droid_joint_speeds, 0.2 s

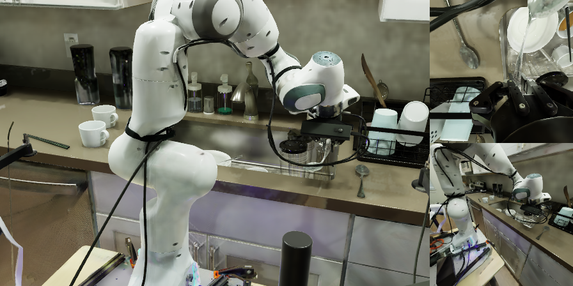R joints -10 3 -24 -133 31 158 -55, 508 -329 62, 43 -8 -90, 8 100 -5, 20. Camera -741 -364 604, 87 28 -40, 31 -95 0

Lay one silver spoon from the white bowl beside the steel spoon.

[-0.23, 0.24, -0.06, 0.36, 0.19, -0.33, -0.43, 1.00]
